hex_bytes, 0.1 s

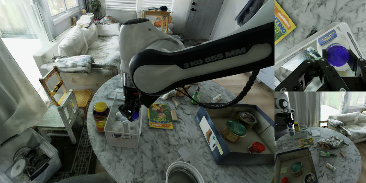R 8 414 360, 3 100 -1, -61 1 -79, 40. Camera 595, 3 63 78, 100 -5 0

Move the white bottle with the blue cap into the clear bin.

8017FF844800800800FFE
